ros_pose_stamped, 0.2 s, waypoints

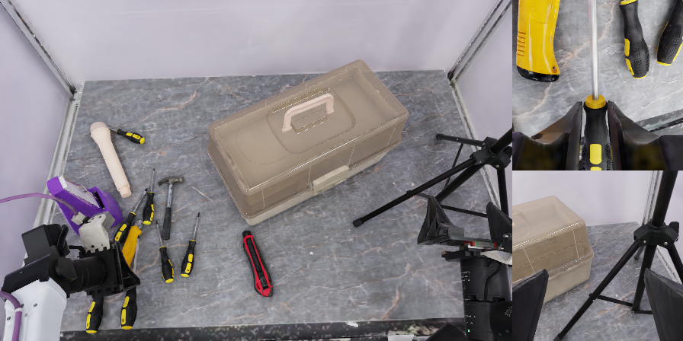R 223 -293 305, 98 -14 13, -14 -99 -2, 89. L 174 313 60, 34 -34 -88, 4 -93 37, 21. Camera 28 37 842, 45 0 -89, -3 -100 -1
right_pose: {position: {x: 0.2232, y: -0.2932, z: 0.3054}, orientation: {x: 0.657, y: -0.053, z: 0.751, w: 0.045}}
right_gripper: {position: 0.0890}
left_pose: {position: {x: 0.1736, y: 0.3129, z: 0.0597}, orientation: {x: 0.967, y: 0.055, z: 0.168, w: 0.184}}
left_gripper: {position: 0.0209}

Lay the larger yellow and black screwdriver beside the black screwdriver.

right_pose: {position: {x: 0.2232, y: -0.2932, z: 0.3055}, orientation: {x: 0.657, y: -0.053, z: 0.751, w: 0.045}}
left_pose: {position: {x: 0.1723, y: 0.3123, z: 0.0467}, orientation: {x: 0.963, y: 0.041, z: 0.188, w: 0.190}}
left_gripper: {position: 0.0000}
